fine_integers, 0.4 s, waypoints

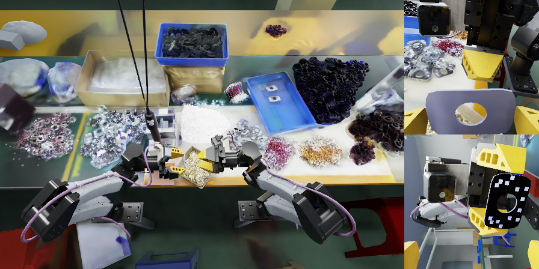R 154 -44 204, 0 100 -1, -1 -1 -100, 76. L 161 29 169, 7 -99 -12, -98 -9 16, 60. Camera -123 -38 952, 46 -1 -89, -1 -100 1
15442,-4357,20409,-15816,95,88,7613,16094,2867,16888,14265,-11290,10878,5970

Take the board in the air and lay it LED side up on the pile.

15442,-4357,20409,-15816,95,88,7504,15674,1703,20570,12224,-12025,12062,4862
